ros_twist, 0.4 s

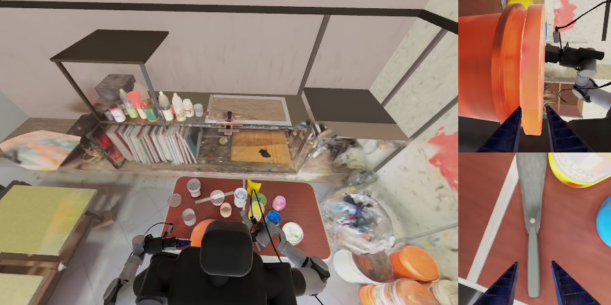R 277 -209 72, 24 12 -96, 43 -90 0, 41. L 190 210 186, 24 -96 -18, 4 -17 98, 31. Camera -43 -34 1349, 63 3 -77, 5 -100 1

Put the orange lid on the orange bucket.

right_twist: {linear: {x: 0.000, y: 0.000, z: 0.000}, angular: {x: 0.00, y: 0.00, z: 0.00}}
right_gripper: {position: 0.042}
left_twist: {linear: {x: 0.001, y: -0.002, z: -0.019}, angular: {x: -0.07, y: -0.03, z: 0.00}}
left_gripper: {position: 0.030}
